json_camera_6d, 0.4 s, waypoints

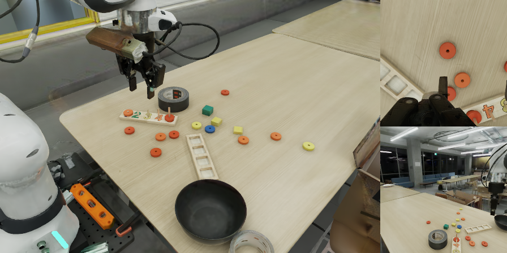R -129 -94 716, -6 78 62, -84 -38 39, 55. Camera 602, 0 -79 -61
{"arm": {"position": [-0.129, -0.094, 0.716], "rotation": [-0.542, 0.497, -0.677, -0.838, -0.378, 0.394], "gripper": 0.055}}

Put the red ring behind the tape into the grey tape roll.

{"arm": {"position": [-0.204, -0.045, 0.890], "rotation": [-0.546, 0.501, -0.671, -0.837, -0.340, 0.428], "gripper": 0.055}}
